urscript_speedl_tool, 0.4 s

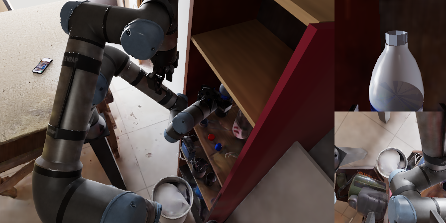R -13 547 519, 0 100 1, 53 -1 85, 64. L 249 798 707, 65 26 72, 74 0 -67, 86. Camera 1194, 0 80 60, 100 0 0

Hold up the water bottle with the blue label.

speedl(in_tool([0.000, 0.000, 0.000, 0.00, 0.00, 0.00]), a=5) # right
rq_move(70) # right
speedl(in_tool([0.016, -0.002, 0.056, 0.00, 0.00, 0.00]), a=5) # left
rq_move(5) # left
